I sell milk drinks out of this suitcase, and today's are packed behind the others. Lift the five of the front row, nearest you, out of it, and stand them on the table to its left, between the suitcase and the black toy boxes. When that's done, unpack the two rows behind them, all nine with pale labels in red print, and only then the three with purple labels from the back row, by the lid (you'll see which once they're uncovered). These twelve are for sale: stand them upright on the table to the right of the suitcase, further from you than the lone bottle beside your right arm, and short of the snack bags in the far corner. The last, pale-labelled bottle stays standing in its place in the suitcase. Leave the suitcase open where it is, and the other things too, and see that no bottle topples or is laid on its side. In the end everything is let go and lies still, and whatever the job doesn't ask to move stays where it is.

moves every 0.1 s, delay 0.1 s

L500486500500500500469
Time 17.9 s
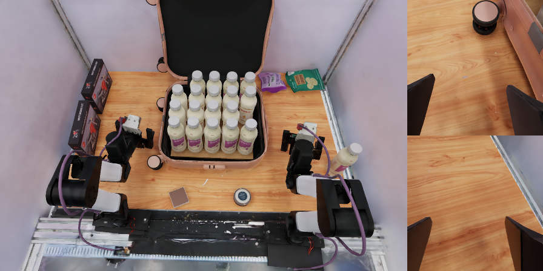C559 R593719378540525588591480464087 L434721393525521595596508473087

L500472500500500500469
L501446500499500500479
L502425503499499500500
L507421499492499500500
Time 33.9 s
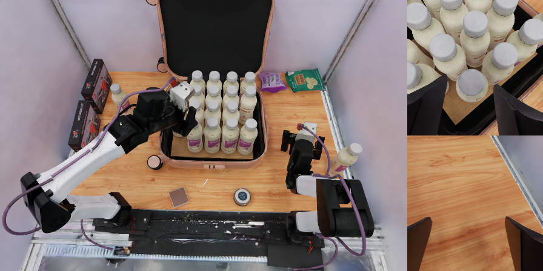C559 R593719378540525588591480464087 L486674373563545563571500429056

L497506497498500503500
L498503499
hold
hold
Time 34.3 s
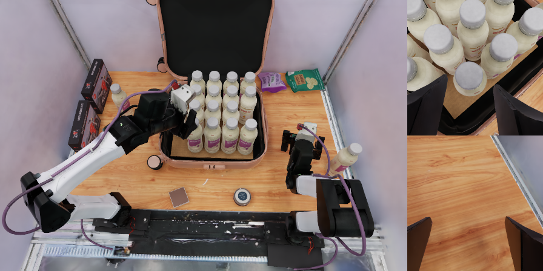C559 R593719378540525588591480464087 L486676371562549561570500429056

L500498502
L500498502
L500498502
L500497501
L500497501
L500497501
L500497501
L501497501
L501497500
L501497500
L500497501
L500498501
L503505505
L507513507
L510522511
L511530513
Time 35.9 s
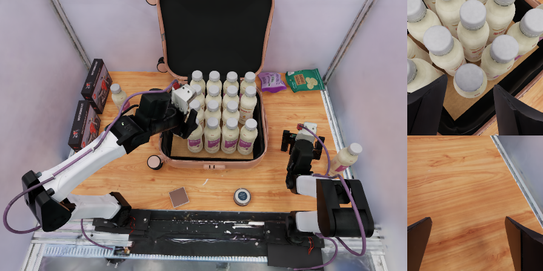C559 R593719378540525588591480464087 L487677372562549562570501429056

L510529512
L508521511
L505510508502499498500
L502504506502499498500
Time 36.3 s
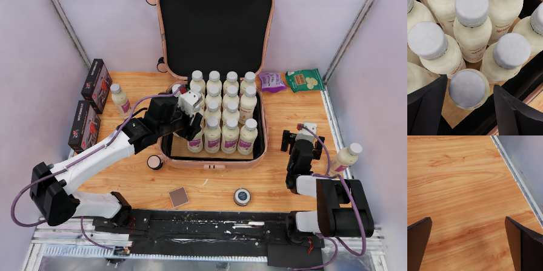C559 R593719378540525588591480464087 L489685375561550561570501429056

L500502504
L500504502
L499505501
L499506501
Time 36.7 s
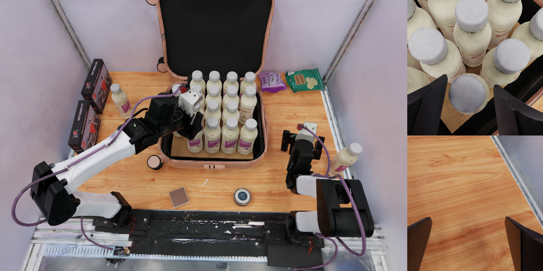C559 R593719378540525588591480464087 L490685376562548562570501429056

L499506501
L499504501
hold
hold
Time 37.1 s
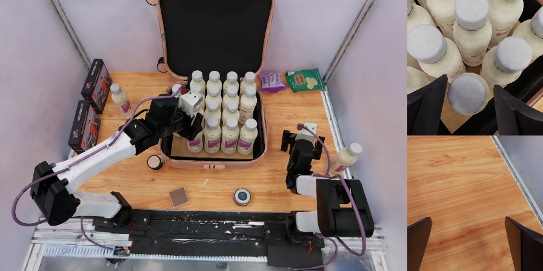C559 R593719378540525588591480464087 L490686376562549562570501429056

hold
hold
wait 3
L500500499500500500467
L500500499500500500467
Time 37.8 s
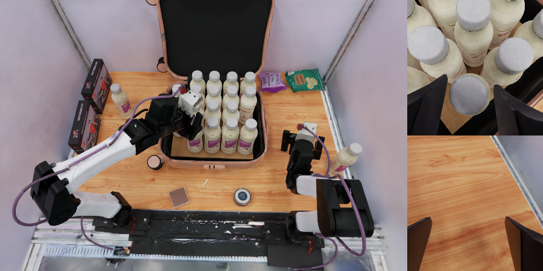C559 R593719378540525588591480464087 L490686376562548562570501429052

L500501500500500500477
L500500499500500500486
L500500499500500500486
L500500499500500500486
L503473502505500495490
L505446505509500490490
L504415504512500487490
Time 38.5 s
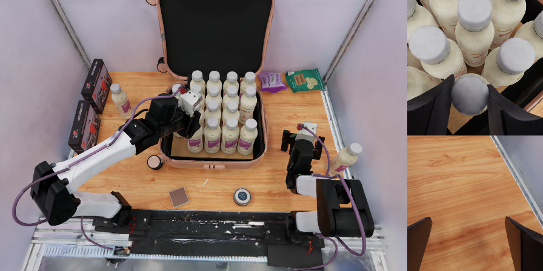C559 R593719378540525588591480464087 L490686376561549562571501429039

L502384503515500485490
L498361503518499482490
L494347505523498478490
L480364502522495479490
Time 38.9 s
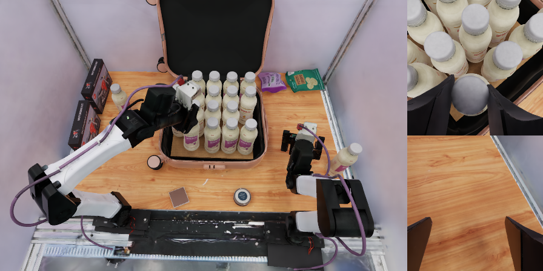C559 R593719378540525588591480464087 L488672375561550562571501429039

L464390497518492483490
L446418496514487487490
L434429496513484489490
L428431509515479488490
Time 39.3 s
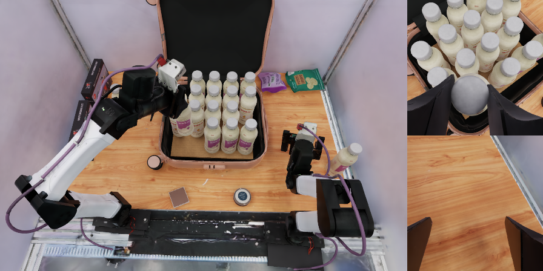C559 R593719378540525588591480464087 L478656376557545569577501436039

L429428522519476487490
L433431540523474487490
L438435551526474488490
L446444561528477489490
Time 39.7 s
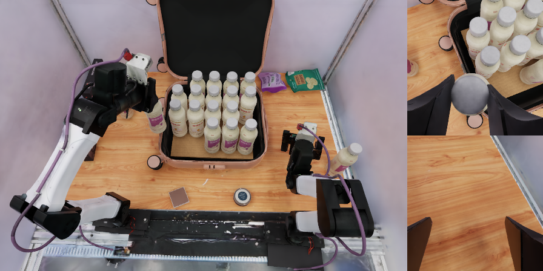C559 R593719378540525588591480464087 L454656383534548581592502460039

L455453571529480491490
L465468579529484493490
L471475582529487494490
L476479580530490495490
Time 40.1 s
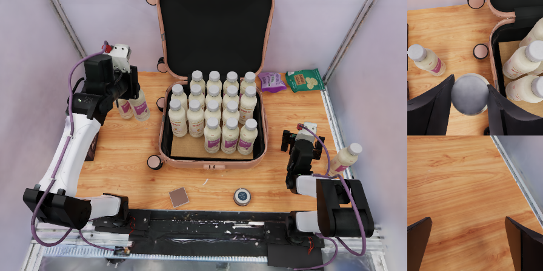C559 R593719378540525588591480464087 L437663400515547587598502482039

L479476578532492495490
L484471571533494496490
L488468566534496496490
L494462553534498497490
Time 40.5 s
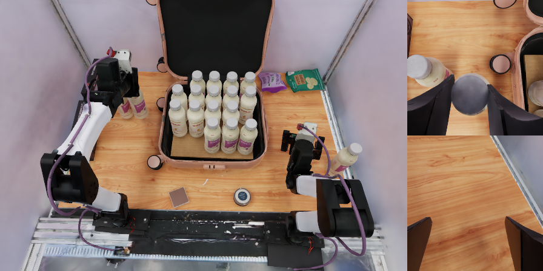C559 R593719378540525588591480464087 L430684417506549587600502492039

L497458544534499497490
L500448534533500497490
L501440530532500497490
L501470520517500498490
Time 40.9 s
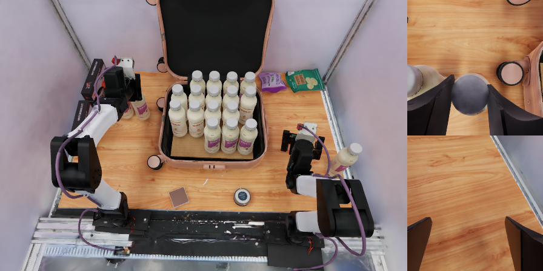C559 R593719378540525588591480464087 L428696424505547588600502494039

L501504511503500499490
L501501510
L501499509
L501499506
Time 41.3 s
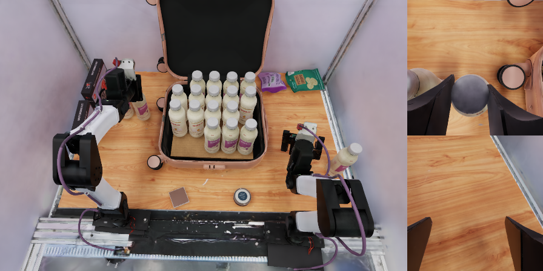C559 R593719378540525588591480464087 L428698425505545589600502494039

L501499505
L500499505
L500499505
L500499504
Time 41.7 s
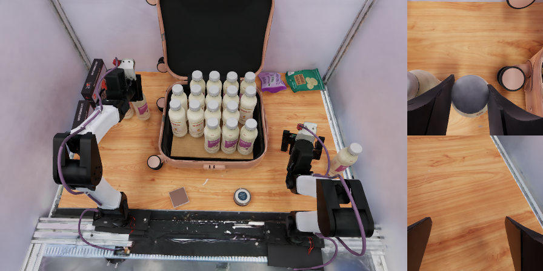C559 R593719378540525588591480464087 L428698426505544590600502494039

L500499503
hold
hold
hold
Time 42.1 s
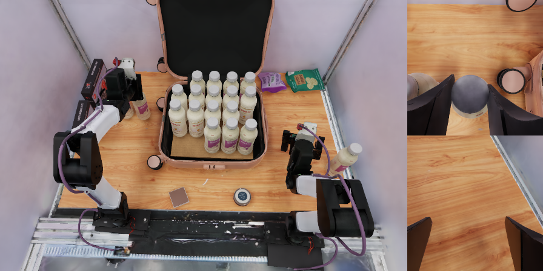C559 R593719378540525588591480464087 L428698427505543590600501494038

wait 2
L501495500
L501490500
L501490500499500500519
L501490500500500500519
L501490500500500500517
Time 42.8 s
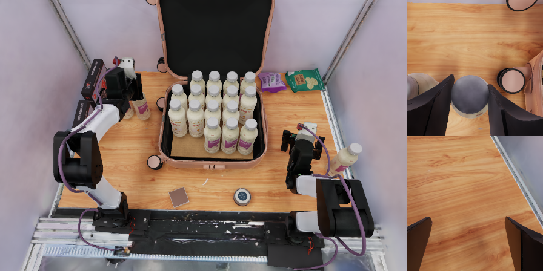C559 R593719378540525588591480464087 L428698427505544590600501494047

L501492499
L501492498
L501492498
L501493498
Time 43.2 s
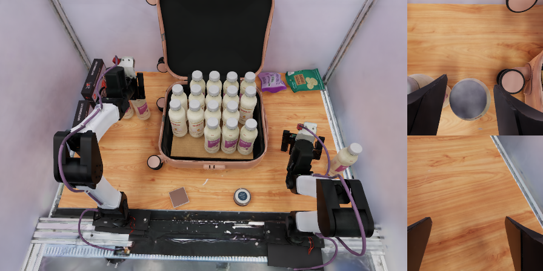C559 R593719378540525588591480464087 L428697427505544589600501494056

L500486490
L499479482
L501463473
L502448467503501500500
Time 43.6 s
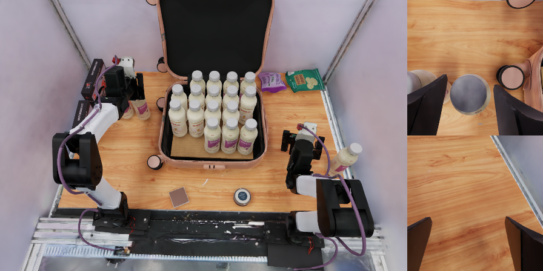C559 R593719378540525588591480464087 L428695425505546589600501494056

L518445462502506500500
L534448461500510500500
L553462456498516500500
L567476452495520501500
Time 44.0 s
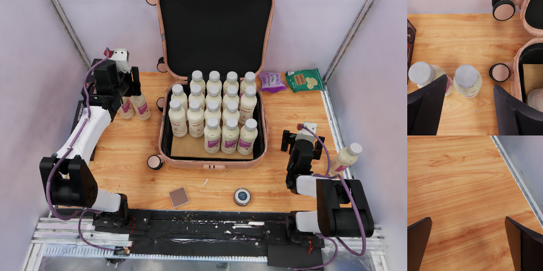C559 R593719378540525588591480464087 L432677415509541591599501490056

L571488448494522501500
L571492448494523502500
L569494449495524502500
L568495450496524502500
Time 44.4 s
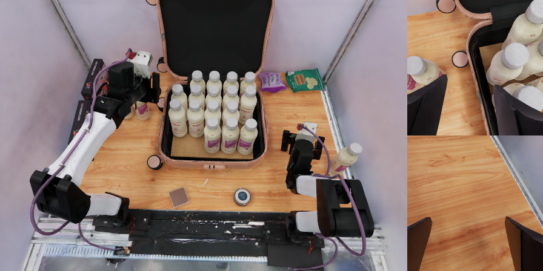C559 R593719378540525588591480464087 L455671401530544584594501466056

L568498450497525502500
L569500450498525502500
L569503451499525501500
L568505453499524501500
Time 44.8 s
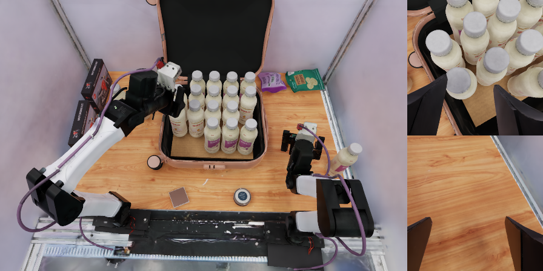C559 R593719378540525588591480464087 L478670386551548572581501442056

L560509462500520501500
L554512470500517501500
L541513482500512500500
L531510490502508499500
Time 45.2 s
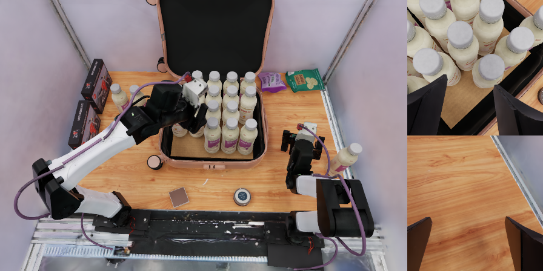C559 R593719378540525588591480464087 L495673373564551557566501425056

L520505497502504498500
L513502498502503497500
L508502499502502498500
L507503499
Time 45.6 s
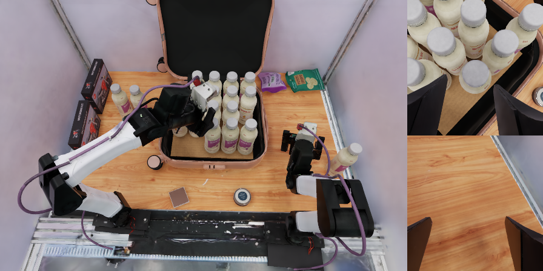C559 R593719378540525588591480464087 L500674372567550555563501422056

L506505499
L505505498
L505507498
L503508498
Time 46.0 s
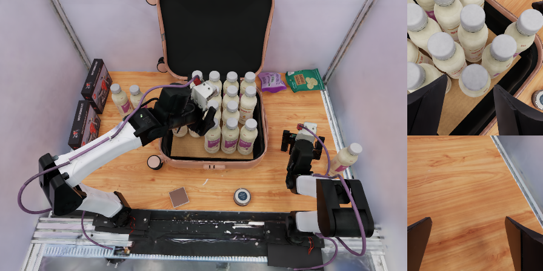C559 R593719378540525588591480464087 L501674372568548555563501422056

L501507499
L500504500
hold
hold
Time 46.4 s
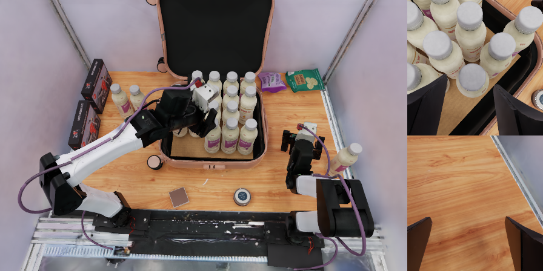C559 R593719378540525588591480464087 L502675372568548555562501422056

hold
L503509502
L507517505
L510524508
L513527510
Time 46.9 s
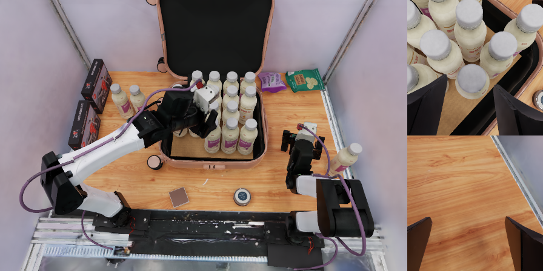C559 R593719378540525588591480464087 L503679372568549554562501422056

L512519509
L510511508
L507501506502500497500
L505495504502500497500
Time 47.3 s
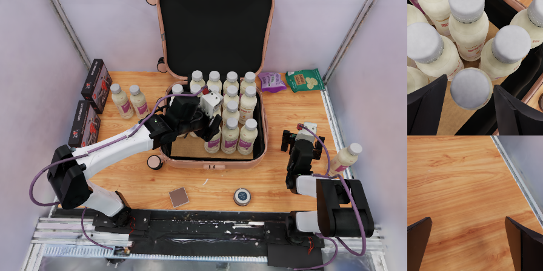C559 R593719378540525588591480464087 L505687374567551554562501422056

L503494502
L501496501
L500497501
L500497501
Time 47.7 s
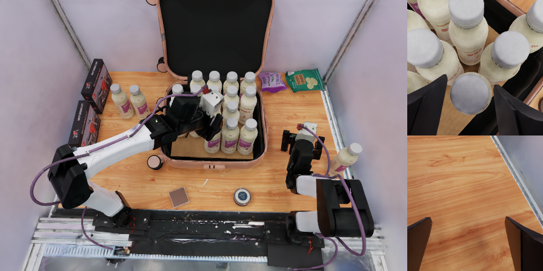C559 R593719378540525588591480464087 L506687375568549554562500422056

L500498501
L500498500
L500498500
L500498500
L500498501
L500498501
hold
L500498500
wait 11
L500498500501500500467
L500498500501500500467
L500498501501500500477
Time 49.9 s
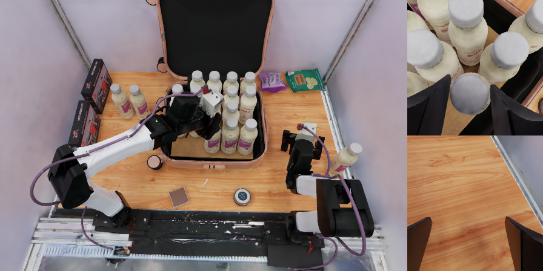C559 R593719378540525588591480464087 L506686375568549554562500422043

L500499500500500500486
L500499500500500500486
L500499500500500500486
L503471503505500495490
L506443505509499489490
L504412504511499486490
L504381504515499482490
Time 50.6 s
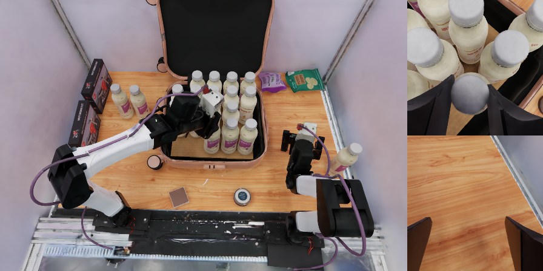C559 R593719378540525588591480464087 L506686375567551553562501421039

L499360504518499478490
L495350504521498475490
L478370500519496477490
L460393494515493482490
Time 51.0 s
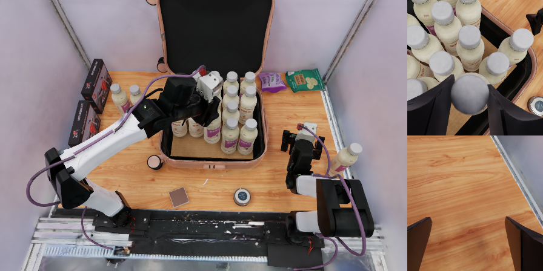C559 R593719378540525588591480464087 L505663375570545556562501422039

L436418492512489486490
L419431495511484489490
L410438506513478488490
L408443514515475487490
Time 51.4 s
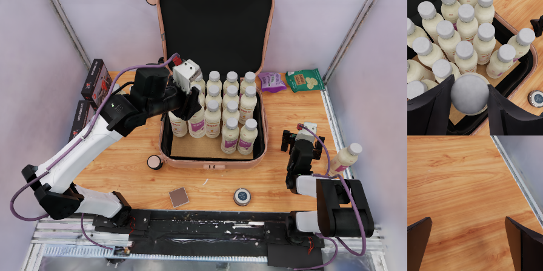C559 R593719378540525588591480464087 L488652372565544562569501428039

L412453525516471488490
L416465534516469490490
L423477541516469492490
L426482546517470493490
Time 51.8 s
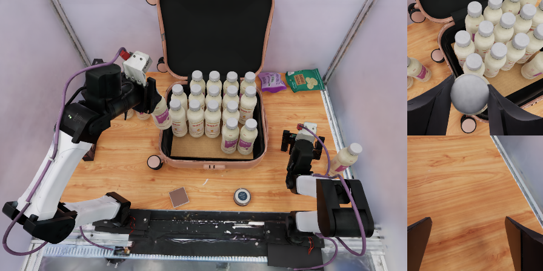C559 R593719378540525588591480464087 L458648377543540581588501453039

L430483549520471493490
L432478553525473494490
L437475555529476495490
L439475557532478496490
